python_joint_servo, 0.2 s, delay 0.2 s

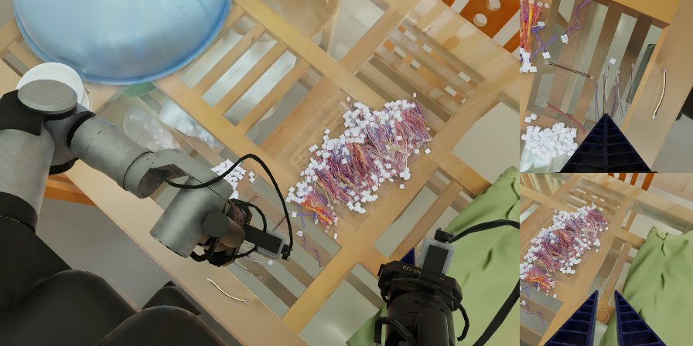R joints -16 -23 5 -137 -22 94 -89, 416 -177 195, 68 21 -70, 41 -90 13, 23. L joints -41 49 -57 -133 49 86 77, 230 80 76, 8 -23 -97, -94 -35 1, 1. Camera 200 -2 996, 17 15 -97, 67 -74 0
right.servo_j([-0.274, -0.396, 0.089, -2.393, -0.384, 1.633, -1.550])
right.gripper.move(0.023)
left.servo_j([-0.717, 0.848, -0.997, -2.314, 0.847, 1.503, 1.336])
left.gripper.move(0.001)

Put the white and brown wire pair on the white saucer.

right.servo_j([-0.333, -0.461, 0.173, -2.361, -0.430, 1.678, -1.541])
right.gripper.move(0.022)
left.servo_j([-0.583, 1.081, -0.903, -2.409, 0.892, 1.394, 1.339])
left.gripper.move(0.000)
